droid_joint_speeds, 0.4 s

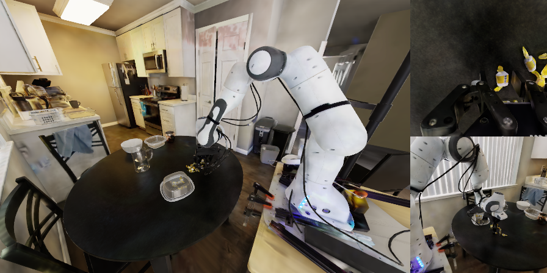R joints -3 37 1 -122 1 158 44, 557 -9 21, 0 1 -100, 71 70 1, 42. Camera 137 582 573, 51 -75 -41, -82 -57 1

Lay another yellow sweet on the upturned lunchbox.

[0.00, 0.00, 0.00, 0.00, 0.00, 0.00, 0.01, 0.52]
